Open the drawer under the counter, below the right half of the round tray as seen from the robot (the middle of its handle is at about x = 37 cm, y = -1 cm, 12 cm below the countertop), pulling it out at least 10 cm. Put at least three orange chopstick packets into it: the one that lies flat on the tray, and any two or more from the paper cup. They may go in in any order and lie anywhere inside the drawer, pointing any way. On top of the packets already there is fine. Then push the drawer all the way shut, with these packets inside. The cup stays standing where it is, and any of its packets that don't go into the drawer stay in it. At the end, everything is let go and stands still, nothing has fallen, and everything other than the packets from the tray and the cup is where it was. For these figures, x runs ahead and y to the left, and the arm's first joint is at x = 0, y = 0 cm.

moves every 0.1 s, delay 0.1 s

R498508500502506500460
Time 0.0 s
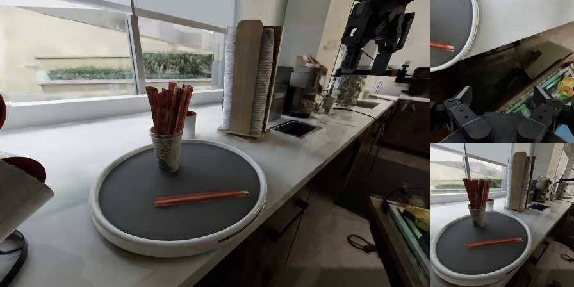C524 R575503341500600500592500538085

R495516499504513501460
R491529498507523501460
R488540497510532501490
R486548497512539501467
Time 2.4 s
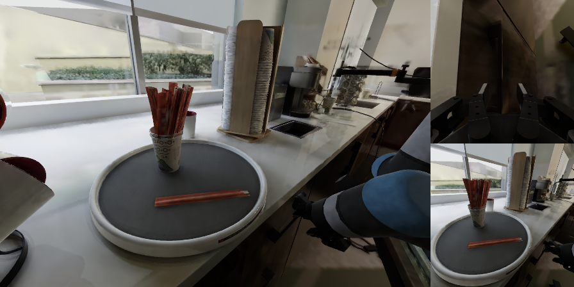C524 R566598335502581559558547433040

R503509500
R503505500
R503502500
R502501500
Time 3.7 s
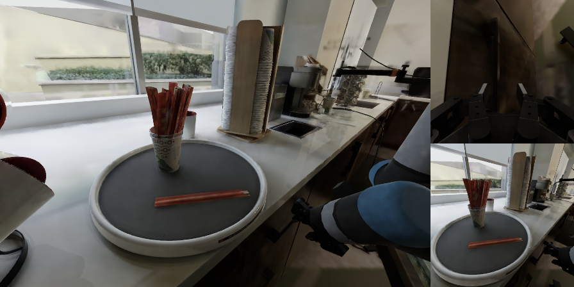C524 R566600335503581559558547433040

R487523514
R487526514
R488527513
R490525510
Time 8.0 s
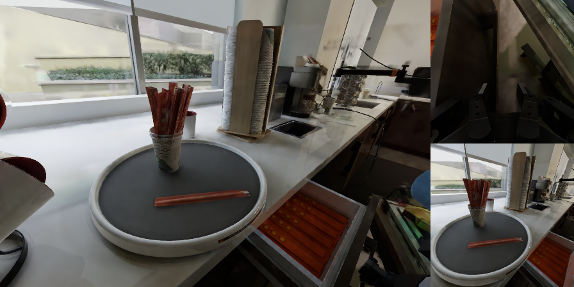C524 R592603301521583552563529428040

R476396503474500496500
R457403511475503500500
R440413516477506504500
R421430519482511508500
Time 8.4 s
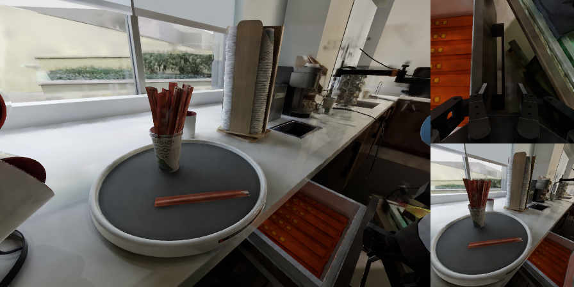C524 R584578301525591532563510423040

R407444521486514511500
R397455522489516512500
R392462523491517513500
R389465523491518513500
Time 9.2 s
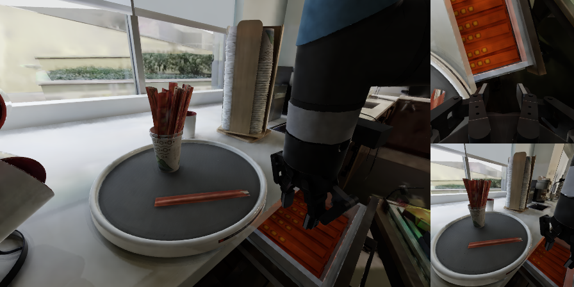C524 R535558309511599509539504408040

R389471530493518512500
R396476540494515510500
R401480549495512508500
R420486551497508505500
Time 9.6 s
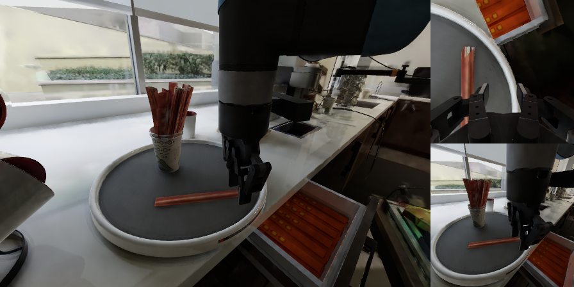C524 R509552316503600502525501403040

R436491550498505503500
R457494538499503502500
R474496526
R486498516
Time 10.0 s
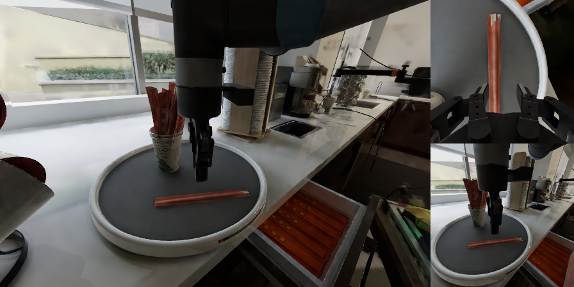C524 R495550326500600500521499402040

R493498510
R497498507
R499498505
R500499503
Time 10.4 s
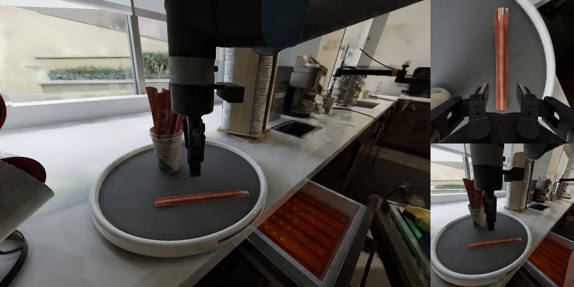C524 R493550328500600499521499402040

hold
hold
hold
hold
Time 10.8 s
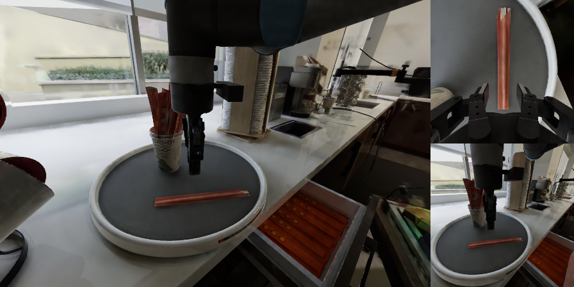C524 R493550329500600500521500402040

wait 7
R506511500
R513524502
R517541502
R519554503
R515555503
R511552503
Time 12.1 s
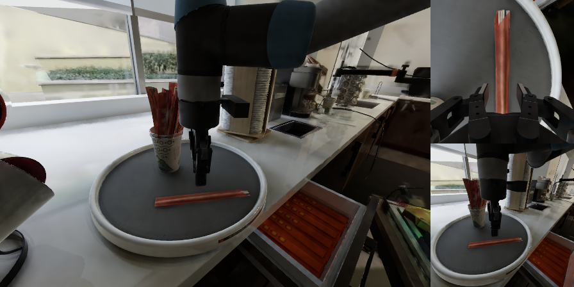C524 R497560329500600500521500402040

R507540502
R504530502
R502519502
R501512502
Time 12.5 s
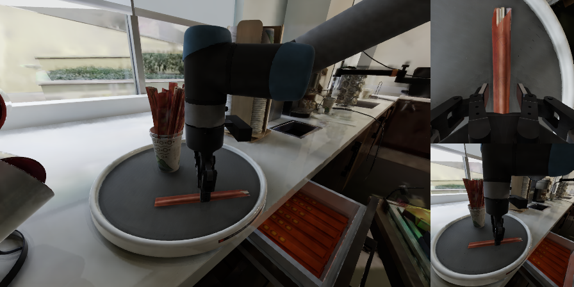C524 R498568329499600500521500402040

R501508502
R501506502
R501505502
R500504502
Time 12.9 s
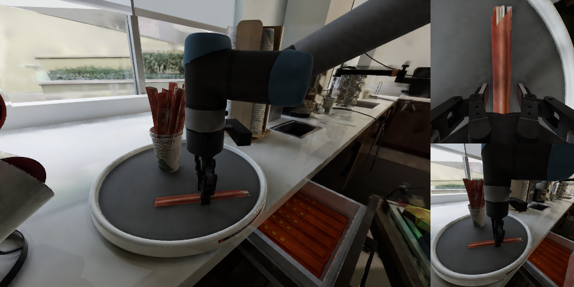C524 R499570329500600500521500402040

R500502501
hold
hold
hold
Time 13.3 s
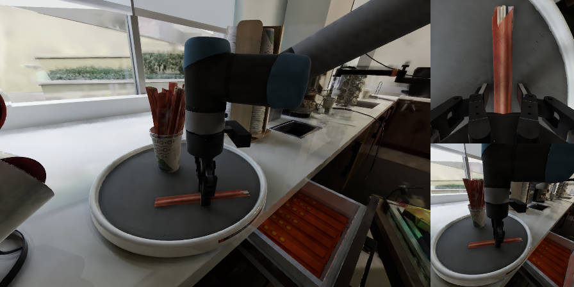C524 R499570330500600500521500402040

hold
hold
R499498500500501500460
R499498500501501500460
R499498500501501500460
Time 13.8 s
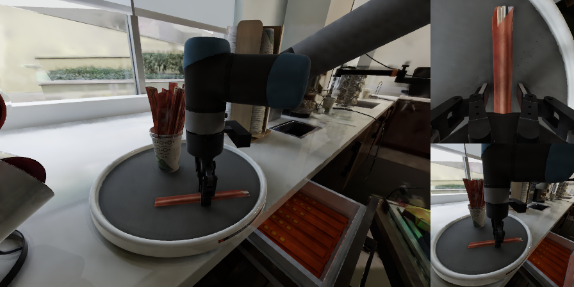C524 R499570330500600500521500402040

hold
R500499499500500500472
R500499499500500500485
R500494499500500500485
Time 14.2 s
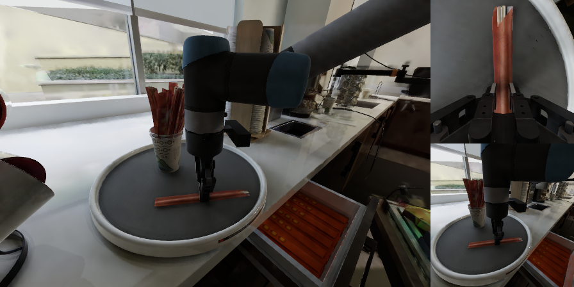C524 R499570330500600500520500402016

R500489500500500500485
R500474500
R500460500
R500464500
R500472500
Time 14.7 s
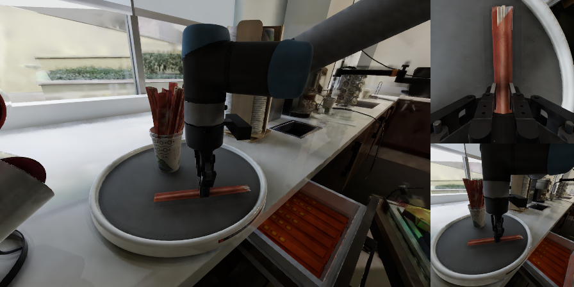C524 R498564330501600500520500402016

R500482500
R500490500
R500495500
hold
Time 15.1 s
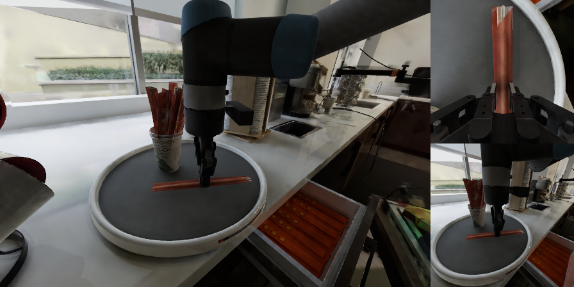C524 R498559330501600500520500402016

hold
R500503500
R500504500
R500504500
R501504500
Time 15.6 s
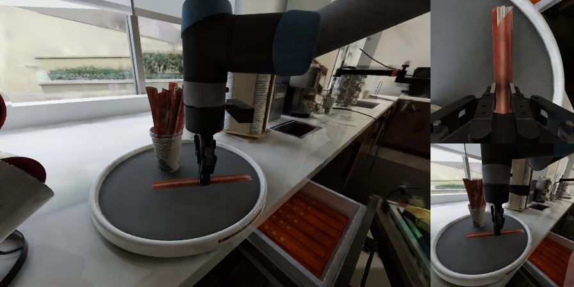C524 R498559330500600500520500402016

R501503500
R501503500
R501502500
hold
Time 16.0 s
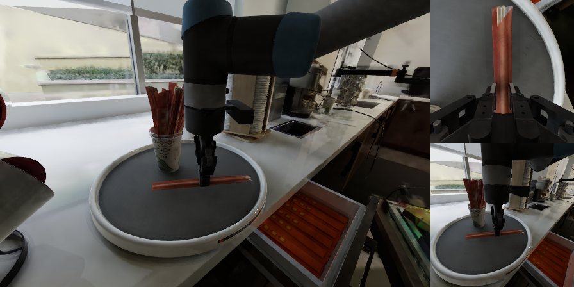C524 R498559330500600500520500402016

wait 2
R513493494500498500490
R526485488500497499490
R551485496501491498490
R572487505502485497490
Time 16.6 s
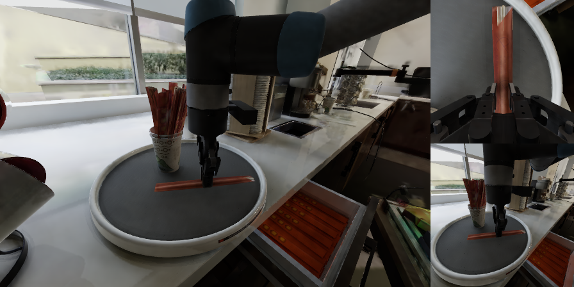C524 R502558328501600500522500402016

R589491516503480496490
R599495523504477495490
R604497527504476495490
R607498529504475495490
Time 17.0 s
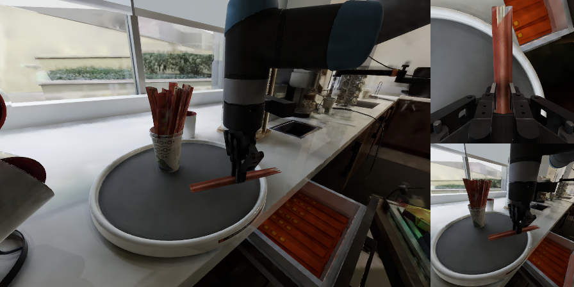C524 R520556331504600502536501407016

R608502528504475495490
R608506527504476495490
R603522521504479497490
R598536514503481498490
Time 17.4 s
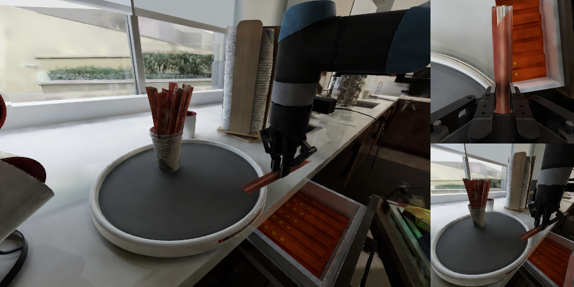C524 R550558339508599507556501417016

R585556504503487501490
R574572495502491503490
R558583491500495505490
R545589490499497507490
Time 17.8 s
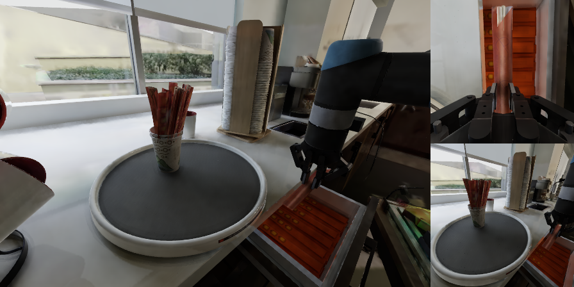C524 R570572340506599509565503424016

R530589492498498509490
R520588495497499510490
R512574498497499508490
R507562499497500507490
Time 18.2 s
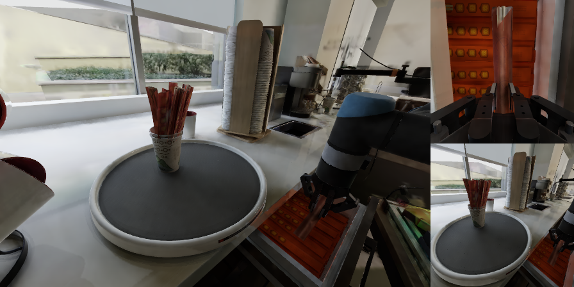C524 R576594338499600507566506425016

R504541500498500504490
R502525500
R501513500
R500506500
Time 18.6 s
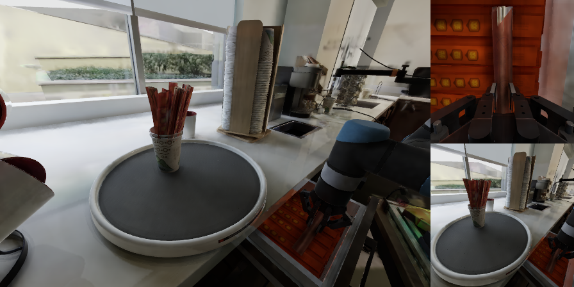C524 R578604338496600505566507425016

R500502501
hold
hold
hold
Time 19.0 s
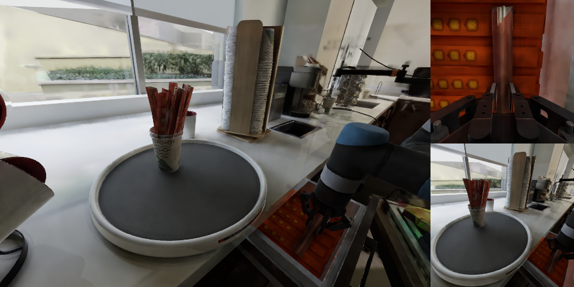C524 R578605338496600505565507425016

R499498500500500500527
R499498500500500500527
R498482498501500499527
R496466497502500497527
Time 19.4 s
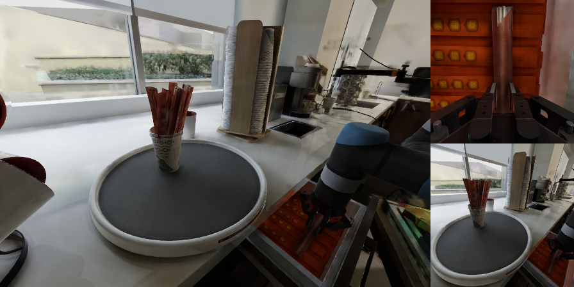C524 R578604338496600505565507425019

R493441494504500495519
R491422492505500493505
R485407492505502494500
R479398492505504496500
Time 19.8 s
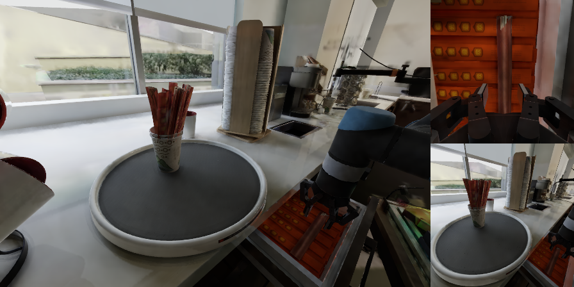C524 R576590337500600508566506425042

R470395495505507500500
R462395498504509504500
R454397502503512509500
R448399504502513512500
